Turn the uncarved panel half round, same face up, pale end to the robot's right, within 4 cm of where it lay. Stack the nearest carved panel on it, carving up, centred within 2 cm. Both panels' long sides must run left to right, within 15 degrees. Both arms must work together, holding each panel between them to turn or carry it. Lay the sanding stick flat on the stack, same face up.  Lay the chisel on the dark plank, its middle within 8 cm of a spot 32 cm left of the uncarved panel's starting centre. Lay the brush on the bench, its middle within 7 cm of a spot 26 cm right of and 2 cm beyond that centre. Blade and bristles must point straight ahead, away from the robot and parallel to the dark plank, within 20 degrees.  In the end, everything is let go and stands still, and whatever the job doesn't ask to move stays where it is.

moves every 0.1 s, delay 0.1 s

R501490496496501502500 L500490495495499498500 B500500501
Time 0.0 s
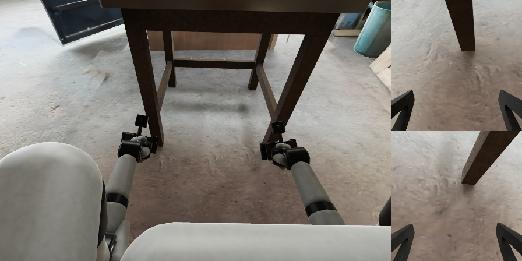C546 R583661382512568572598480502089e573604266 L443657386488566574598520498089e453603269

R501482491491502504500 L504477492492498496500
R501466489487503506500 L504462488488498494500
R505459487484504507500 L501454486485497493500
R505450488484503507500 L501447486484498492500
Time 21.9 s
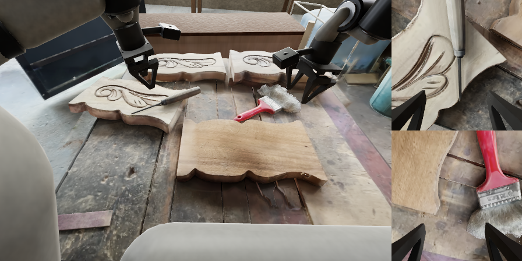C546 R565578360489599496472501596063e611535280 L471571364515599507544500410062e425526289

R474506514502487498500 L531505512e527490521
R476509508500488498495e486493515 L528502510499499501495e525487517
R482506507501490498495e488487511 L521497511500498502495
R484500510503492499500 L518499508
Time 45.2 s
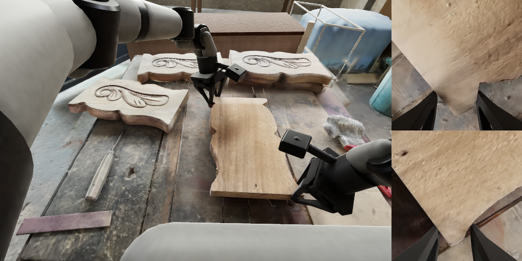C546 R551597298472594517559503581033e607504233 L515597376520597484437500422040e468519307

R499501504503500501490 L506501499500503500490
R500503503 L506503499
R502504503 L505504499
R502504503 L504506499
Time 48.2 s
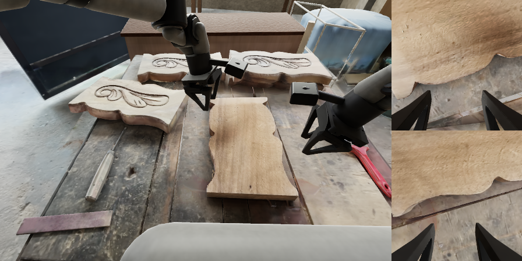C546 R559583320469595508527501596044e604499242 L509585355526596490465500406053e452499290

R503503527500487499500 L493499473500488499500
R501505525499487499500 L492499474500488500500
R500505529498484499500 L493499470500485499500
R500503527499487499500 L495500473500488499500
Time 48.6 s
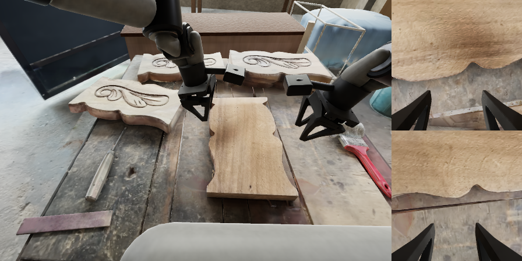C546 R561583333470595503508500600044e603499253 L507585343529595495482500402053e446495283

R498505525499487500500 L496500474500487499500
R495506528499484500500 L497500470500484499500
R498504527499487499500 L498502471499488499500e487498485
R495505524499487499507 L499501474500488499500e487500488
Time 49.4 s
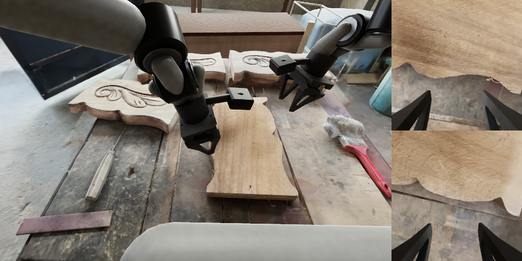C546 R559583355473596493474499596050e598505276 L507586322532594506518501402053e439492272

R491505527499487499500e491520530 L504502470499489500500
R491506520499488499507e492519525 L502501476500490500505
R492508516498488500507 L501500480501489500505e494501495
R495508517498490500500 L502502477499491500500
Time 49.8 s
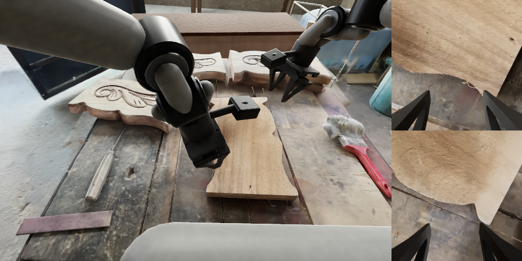C546 R557584366475596490458499591056e594511286 L509586311532594512533501405057e438491269

R494506514499492500500 L501502483499493499500
R494505509499493499500 L501501488499494499500
R496505507499494499500 L501501489499495499500e506492493
R496504506499495500500 L502500492500496499500e509490492
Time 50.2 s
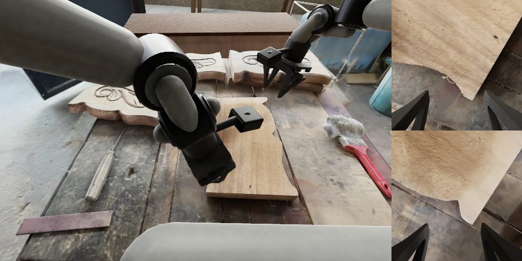C546 R555584372477596488450499587056e590515292 L509587306531594513542499409057e437491267

R497504506499496500500 L502499493501497500500
R498504505499496499500 L504499492501497500500
R497504505500495499500 L502501490
R496503505500495500500 L502501491499497500500e512489491
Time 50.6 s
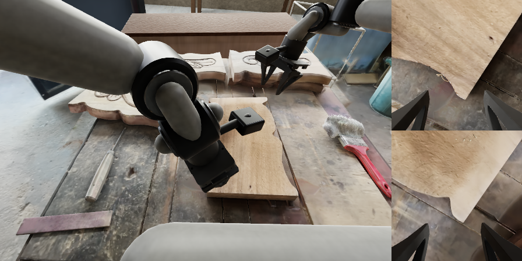C546 R555584374478597487447499585056e588517295 L510587303531594516544500410057e439489264

R497504502499497500500 L501501494e515487490
R499504499e493499503 L501498499
R500504498e495498502 L501498502
hold
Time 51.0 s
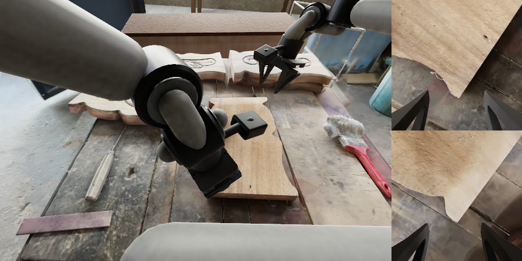C546 R555585375478597486446500584056e586518296 L510587302530594517546501411057e442486262

hold
hold
hold
hold
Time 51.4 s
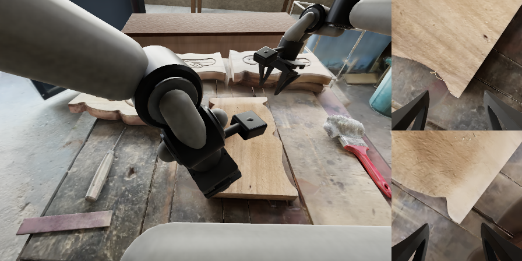C546 R554585375478597486445500583056e586518297 L510587302530594516546500411057e442486262

hold
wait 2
R496508501500497500500 L500508500
R492518502500495500500 L500516500
R492517501500496500500 L499514499
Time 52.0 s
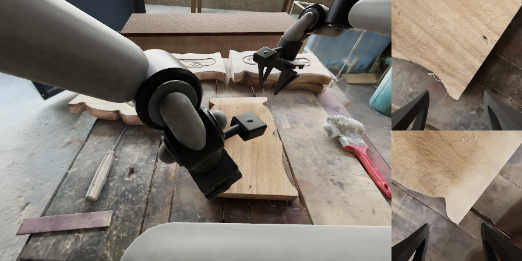C546 R553587376479597486442500581056e585518297 L511590301531594515547498412057e443486264

R495518499 L499512500
R500516500 L500512501e510498508
R501516500 L499514500e512498509
R500515498 L500508501
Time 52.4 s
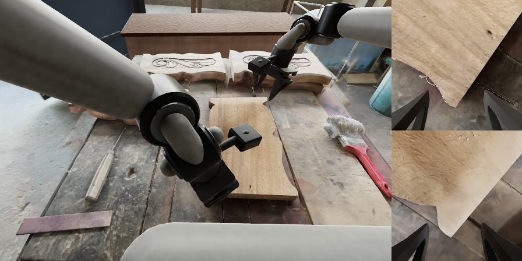C546 R552593376479597486441499581056e584521299 L511596301531594514547498412057e445487269

R499512498 L501506502
R500510499 L500506501
R501510499 L499507500
R501511499 L499507501
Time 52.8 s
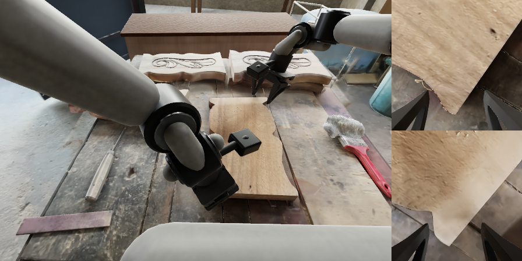C546 R551596376479597486441498581056e584523300 L511598301531594514547498412057e447488271

R500511499e495503503 L499507502e507499505
R500510499e495502503 L500505501e507498503
R500506498499499500460 L500502501501501500460
R499501499499500500460 L500499502501501500460
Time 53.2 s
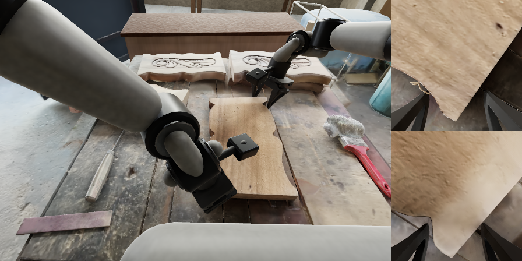C546 R552600376480597485440500580040e583524301 L511600301531594515547499412042e449488273

R499501499499500500460 L499499500501500500460
R499501499499500500464 L500499500501500500461
R500501499499500500464 L500499500501500500461
R500500499500500500464 L500499500500501500461
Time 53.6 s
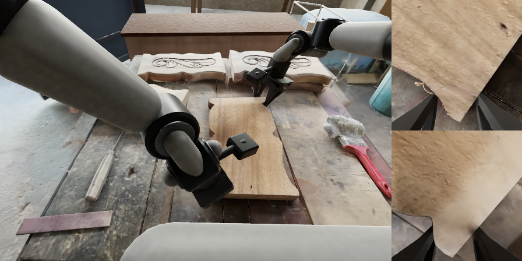C546 R552600376480597485440500580037e582524301 L511600301531594515547499412040e449488273

hold
hold
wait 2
R499495496 L502494504
R498490494 L503489507
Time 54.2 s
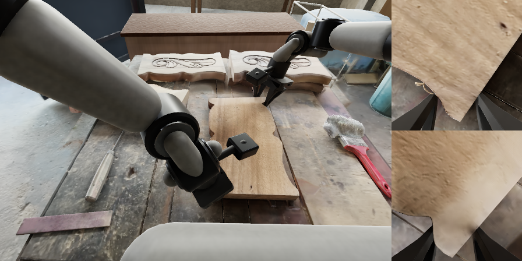C546 R552600376479597485441500580037e583523300 L510600301530594515546499411040e449487272

R500479492500503501490 L499480506500503500490
R504468494501506500490 L497470511502505499490
R510470492501510501490 L492473517504510498490
R514477489502513501490 L490481520503513498490
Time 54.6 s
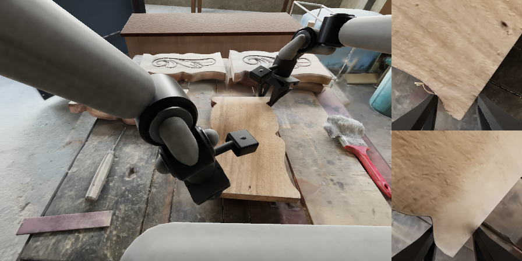C546 R556593372479597486448501586037e587518295 L508594301530595510537498407039e446486266

R516489483501515501490 L486489521502515498490e480507489
R516493480501516501490 L485493520502515498490e479510493
R516492480501516501490 L487493522502515498490
R517491480502516500490 L490492524502515497490
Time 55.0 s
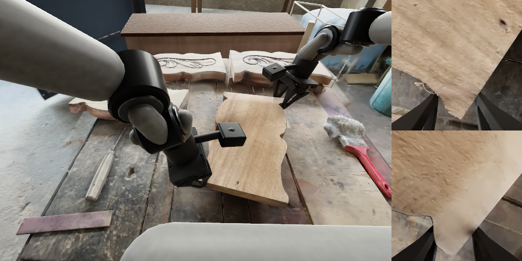C546 R564593364476597491471502596036e594511285 L501593306532595501514496401038e440488262

R514491479502516500490 L491493526502516497490
R512492477501516501490 L490495524502516498490e487510505
R510493475501516501490 L492495523501516498490e487511508
R510492475501516501490 L495495524501516497490
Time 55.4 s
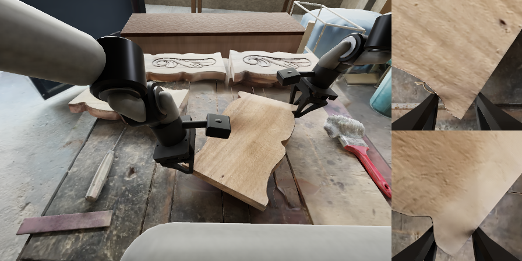C546 R572593354475597497496502600036e599506274 L496593314532595493490497401038e438490263

R508491475502516501490 L496494525502516497490
R507491475502516501490 L498494526502517498490
R506492473501517500490 L500495525501517498490
R505493472501516500490 L503495526501518499490
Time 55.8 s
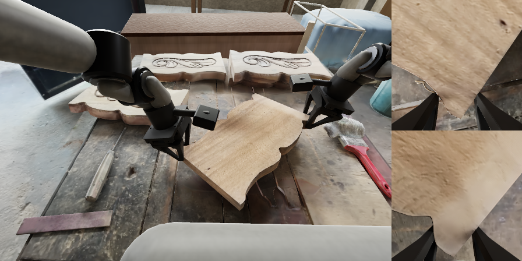C546 R575592344475597504520501598036e603503263 L492593323531594486467497406037e436493269

R503493472501516501490e509497468 L505495525501518498490
R502493472501516501490e509499469 L507495525501518498490e501513523
R500494472501516501490 L508495524501518498490e501514524
R499495471501517501490 L510497523500518498490
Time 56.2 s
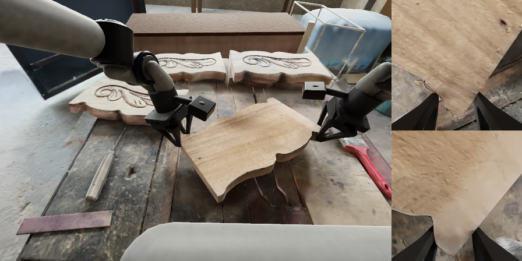C546 R578592330477597510546501589036e605502250 L492592333526594479442498418037e438498279

R497495472501517501490 L512497522500518498490
R496494473502517500490 L514496522500518498490
R495494473502517500490 L516496521500518498490
R494494473502517500490 L518497520500518498490
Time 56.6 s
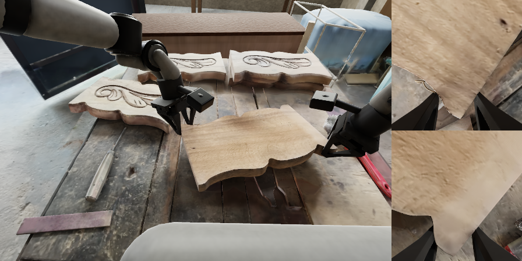C546 R577592320480597515564501577036e606502242 L494593341521594474426498433037e441504287

R494496476501515500490 L520499518500517498490
R493497479501514500490 L519500516499515498490
R495497488502508500490 L515499509499510498490
R496501493502504500490 L513504505500506497490
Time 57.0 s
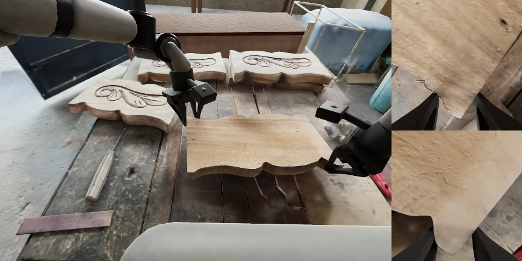C546 R575593310483597518578502562036e607503236 L497594347516594470415497448037e446509295

R496504496502503500490 L510507505500505498490
R495506497502504500490 L511508505500505498490
R495504499 L509503503500504498490
R497502501 L507501502
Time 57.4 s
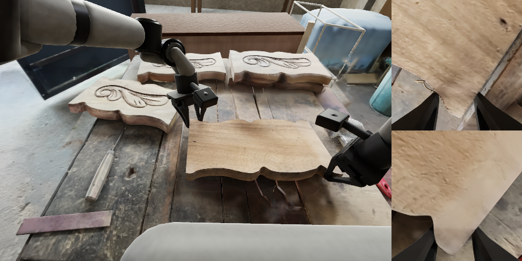C546 R575596308485597519581501559036e607504235 L499598349515594469412498452037e448513298

R498502502 L505501502
R499504501 L505502502
R500504501 L504503502
R501505501 L504504503
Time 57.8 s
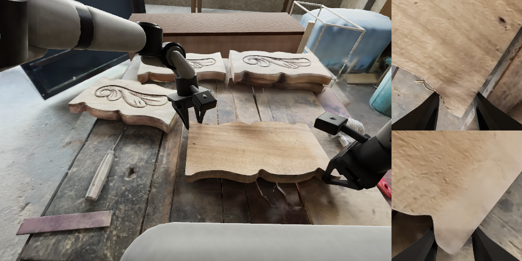C546 R575597309485597520581500559035e607504235 L499599349515594469411499454036e448514299

R501505501 L503504502
R500502501 L503503501e497506502
L503503501e497505502
L502502499
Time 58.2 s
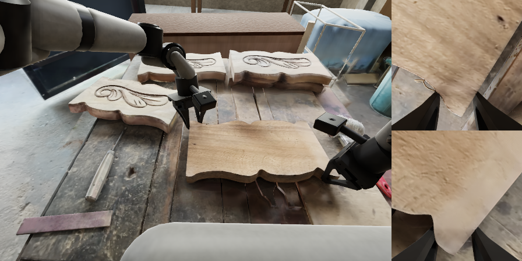C546 R575598309485597521581499559035e607504235 L499600350515594470411500454035e448515299

L501502499
L502502499
L502501499
L502501499
L502501499
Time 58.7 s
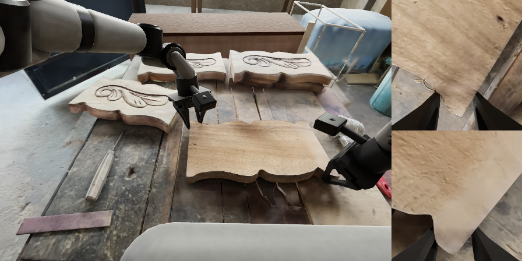C546 R575598309485597522581499559035e607504235 L499600350515594470411500454035e448516299

L501501499
L501501500
L501501500
L501501500
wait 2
R500499500500500500515 L501501499499499500515
R500499500500500500515 L501501499499499500515
R500499500500500500514 L500501500500499500514
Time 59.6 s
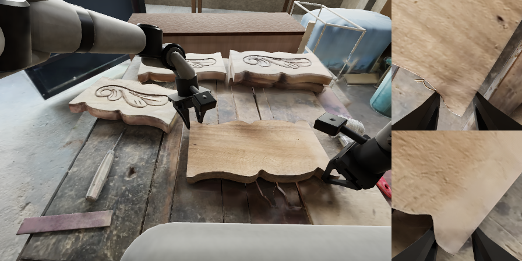C546 R575598309485596522580499559046e607504235 L499601350516594469412499453045e448516299

L501497501
L501497501
L500497500
L500498500
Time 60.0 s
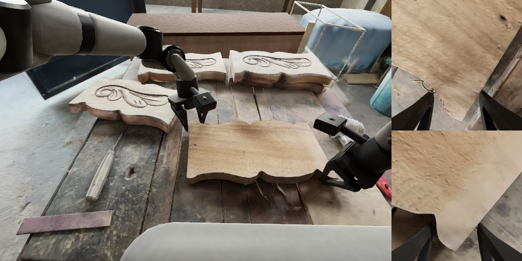C546 R575598309485596522580499559048e607504234 L499601350516594469412500453048e448516299

R501488499 L500484502
R502477498 L498471503
R498464500500498501500 L491461505500497501500
R495457505501496500500 L483458508501493500500
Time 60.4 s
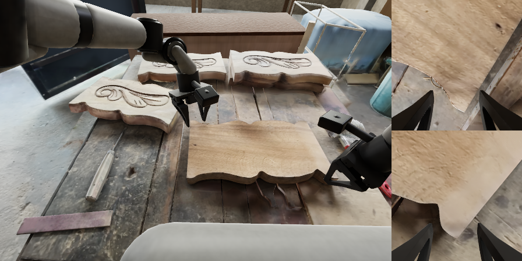C546 R575589308484597520580501560048e607503233 L499591351517594469412500452048e447512297

R484471513501492500500 L472474509501487500500
R474488519501488500500 L468490509501484501500
R475499516499488500500 L474499506500487501500
R476500519500488500500 L474502504500487501500
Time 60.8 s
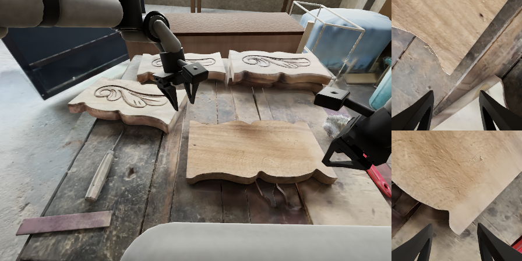C547 R569585311482597519572500569048e606502233 L491586352520594473421500439048e444509291

R474500523500487501500 L472501505500485500500
R476501521500488500500 L473500504500487500500
R475502519500488500500 L472500505501486501500
R472502521500487500500 L471500506501485501500
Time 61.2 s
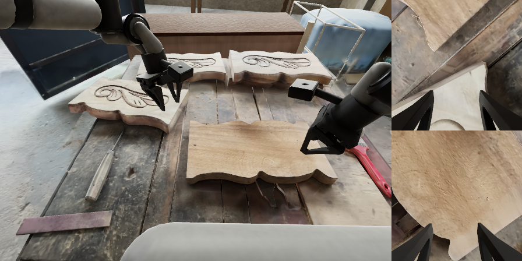C547 R560585318479596516561500579048e605500245 L482587354524595478433500426048e440508287

R475500520500488501500 L473500505500487500500
R474501519500488501500 L473500505500486500500e487501490
R473502522500487500500 L470501506500484501500
R476501521501488500500 L472502505500486501500
